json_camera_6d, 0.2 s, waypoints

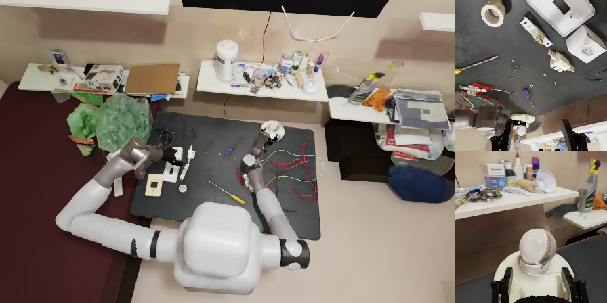R 250 -110 1318, 54 -68 50, 83 52 -19, 68. L -233 28 1076, 43 12 89, -57 -73 37, 67. Camera 1238, 2 -36 -93
{"right": {"position": [0.250, -0.110, 1.318], "rotation": [0.128, -0.521, -0.844, 0.834, 0.517, -0.192], "gripper": 0.068}, "left": {"position": [-0.233, 0.028, 1.076], "rotation": [-0.696, 0.674, 0.249, -0.574, -0.730, 0.371], "gripper": 0.067}}

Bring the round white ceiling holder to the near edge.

{"right": {"position": [0.256, -0.119, 1.325], "rotation": [0.131, -0.520, -0.844, 0.834, 0.518, -0.189], "gripper": 0.068}, "left": {"position": [-0.233, 0.028, 1.076], "rotation": [-0.696, 0.673, 0.250, -0.574, -0.731, 0.370], "gripper": 0.069}}
